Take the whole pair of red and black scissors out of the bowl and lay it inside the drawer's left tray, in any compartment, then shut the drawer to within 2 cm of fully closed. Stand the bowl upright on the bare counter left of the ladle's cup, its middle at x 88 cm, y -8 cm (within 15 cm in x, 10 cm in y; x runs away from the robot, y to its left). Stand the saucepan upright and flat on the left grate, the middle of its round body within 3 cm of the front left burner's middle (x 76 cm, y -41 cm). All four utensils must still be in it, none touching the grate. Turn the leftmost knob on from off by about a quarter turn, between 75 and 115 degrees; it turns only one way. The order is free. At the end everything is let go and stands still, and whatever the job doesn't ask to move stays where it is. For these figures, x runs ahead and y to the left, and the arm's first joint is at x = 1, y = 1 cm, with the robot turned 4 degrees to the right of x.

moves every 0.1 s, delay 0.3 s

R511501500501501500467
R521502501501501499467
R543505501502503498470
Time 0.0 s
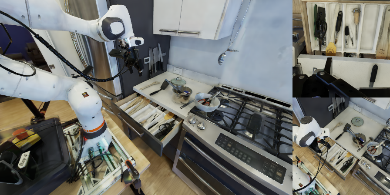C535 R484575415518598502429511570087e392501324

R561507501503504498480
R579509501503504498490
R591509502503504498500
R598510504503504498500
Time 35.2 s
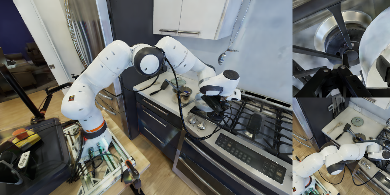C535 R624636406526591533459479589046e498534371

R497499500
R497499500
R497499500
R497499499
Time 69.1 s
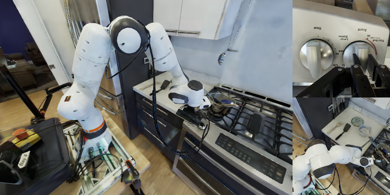C535 R580649391525594524425503566017e483510363

R500499499488451487490
R500499499488450487490
R500499499488450487490
R499499499488450487490
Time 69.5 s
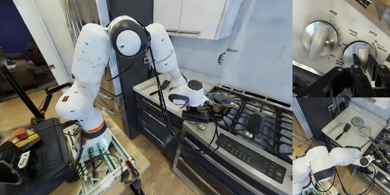C535 R580649391525594524406518528017e484511360

R499499499489450487490
R499499499490454488490
R498499499490458490490
R498499499492467492490
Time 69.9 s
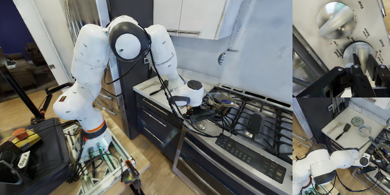C535 R581649391526594524410532472017e485511355

R498500499494474494490
R497500499497483496490
R497500499499489498490
R497500499500494499490
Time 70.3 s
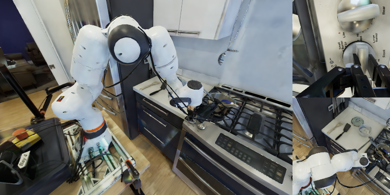C535 R581649391526594524427535442017e485512352

R497500499501496500490
R497500499501497500490
R497500499501497500490
R497500499501497500490
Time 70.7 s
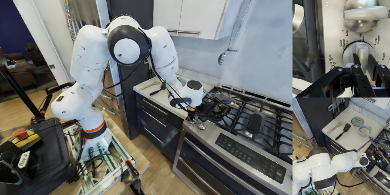C535 R581649391526594524433535434017e485512351

R497500499501497500490
R497499498501497500533
R497499498501497500533
R497498498501497500533
R495499502501497501523
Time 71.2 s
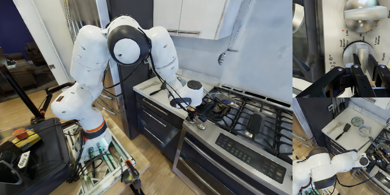C535 R581649391526594524434535434017e485512351

R492494506502497501514
R490489508502497501505
R487476505502497502500
R484465500501498502500
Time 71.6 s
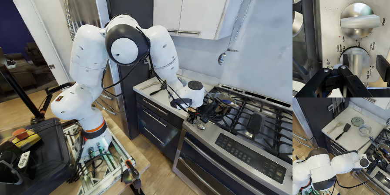C535 R582647388527593524434536434050e484510349

R480456497501498503500
R477451495501498503500
R475450496501498503500
R474452497502498503500
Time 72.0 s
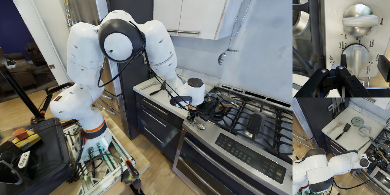C535 R581641387528593524435537434050e480507348

R476462500502498503500
R479471503502498503500
R484484506502498503500
R488493510503498504500
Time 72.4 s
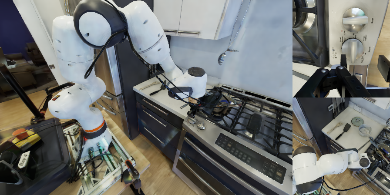C535 R577626382529593524435537434050e469499348

R492499512503498504500
R494501513503498503500
R496501513503498503500
R496500513503498503500
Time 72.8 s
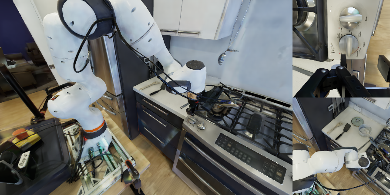C535 R574620380528593522435536433050e462495350

R497500511503498502500
R500499508503498501500
R502498504
R503498501
